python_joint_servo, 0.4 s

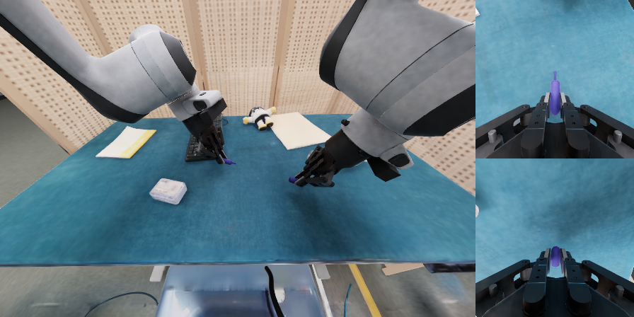R joints 13 5 -3 -155 69 154 4, 386 -150 65, 8 43 -90, -97 23 2, 15. L joints -5 16 -7 -137 -41 144 82, 459 89 67, -10 -40 -91, -97 23 1, 13. Camera 124 -1 371, 73 8 -67, 8 -100 -2
right.servo_j([0.222, 0.092, -0.049, -2.706, 1.207, 2.682, 0.065])
right.gripper.move(0.015)
left.servo_j([-0.090, 0.283, -0.130, -2.387, -0.722, 2.521, 1.433])
left.gripper.move(0.013)

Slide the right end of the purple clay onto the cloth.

right.servo_j([0.233, 0.179, -0.018, -2.699, 1.430, 2.743, -0.132])
right.gripper.move(0.000)
left.servo_j([-0.005, 0.300, -0.103, -2.461, -0.778, 2.546, 1.623])
left.gripper.move(0.000)
